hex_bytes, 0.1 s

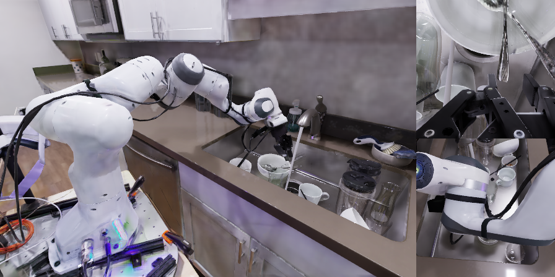R 376 528 814, 37 86 -36, 68 1 73, 37. Camera 467, -1 46 89, 100 2 0

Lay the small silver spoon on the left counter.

80C80085F7FD8007F7937
